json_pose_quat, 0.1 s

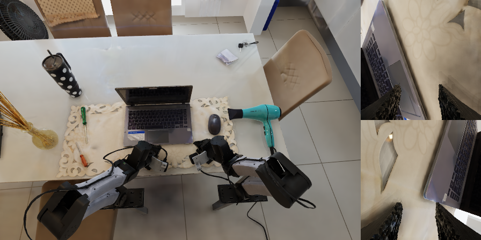R 221 -86 30, 54 57 -63, 57 31 76, 43. L 201 105 39, 53 -45 -72, -63 36 -69, 49. Camera -123 21 996, 45 -3 -89, -5 -100 1
{"right": {"position": [0.221, -0.086, 0.030], "rotation": [0.118, 0.417, 0.800, 0.415], "gripper": 0.043}, "left": {"position": [0.201, 0.105, 0.039], "rotation": [0.133, -0.447, 0.812, -0.349], "gripper": 0.049}}

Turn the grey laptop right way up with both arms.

{"right": {"position": [0.225, -0.090, 0.051], "rotation": [0.114, 0.437, 0.791, 0.412], "gripper": 0.044}, "left": {"position": [0.215, 0.096, 0.097], "rotation": [0.137, -0.460, 0.788, -0.386], "gripper": 0.050}}
